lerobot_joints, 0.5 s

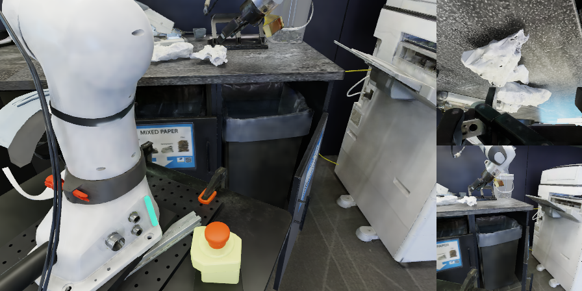R joints -15 33 17 -95 43 118 -117, 671 149 109, -1 72 -69, -100 -4 -2, 87. Camera -225 -334 339, 72 41 -56, 49 -87 0
{"j1.pos": -15.3, "j2.pos": 32.5, "j3.pos": 16.9, "j4.pos": -94.9, "j5.pos": 42.9, "j6.pos": 117.6, "j7.pos": -117.4, "grip.pos": 100}

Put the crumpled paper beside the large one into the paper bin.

{"j1.pos": -9.7, "j2.pos": 39.4, "j3.pos": 15.2, "j4.pos": -81.6, "j5.pos": 34.2, "j6.pos": 113.8, "j7.pos": -111.2, "grip.pos": 100}
